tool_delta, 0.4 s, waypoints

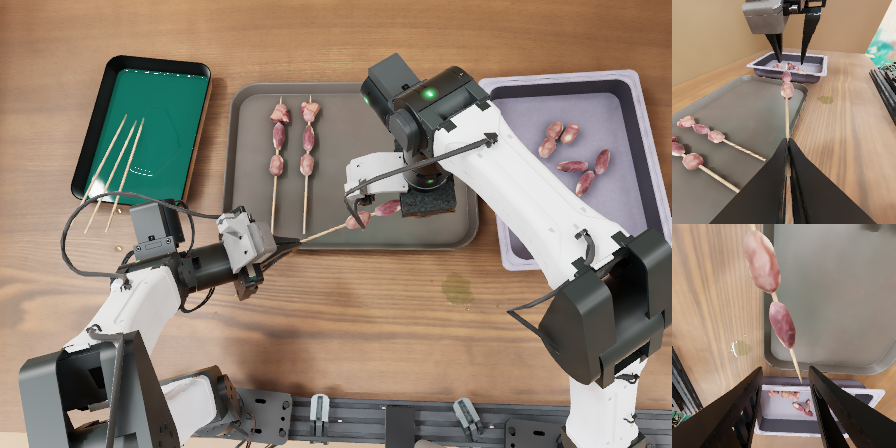R 87 747 274, 3 100 -2, -8 2 100, 47. L -95 778 214, 88 33 33, 36 -1 -93, 3. Camera 880, -4 95 30, 100 4 0

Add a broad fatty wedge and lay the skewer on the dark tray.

R401504507504499605501 L500500500500500500497
